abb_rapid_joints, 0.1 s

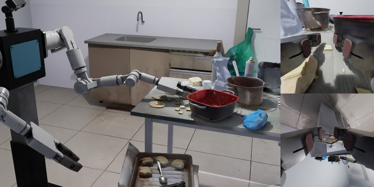R joints 119 -84 80 111 36 -99 -17, 555 -258 -63, 44 51 -74, -70 71 7, 52. L joints -115 -96 84 -79 19 29 -11, 933 576 39, 95 17 -26, 17 -99 -3, 56. Torso joints 342. Base. Head 20 57. Camera 1309 -1275 734, -37 86 -34, 92 40 0
T_ROB_R: MoveAbsJ [118.9,-84.1,79.8,110.7,35.9,-98.9,-17.0], vmax, fine, tool0;
T_ROB_R: g_MoveTo 52.3;
T_ROB_L: MoveAbsJ [-114.6,-96.4,84.4,-79.4,18.9,28.9,-10.7], vmax, fine, tool0;
T_ROB_L: g_MoveTo 56.3;
Set_torso [342.1];
Set_base [0.0,0.0,0.0];
Set_head [20.1,57.2];

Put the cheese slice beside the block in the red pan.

T_ROB_R: g_MoveTo 57.8;
T_ROB_L: g_MoveTo 56.0;
Set_head [20.0,57.1];
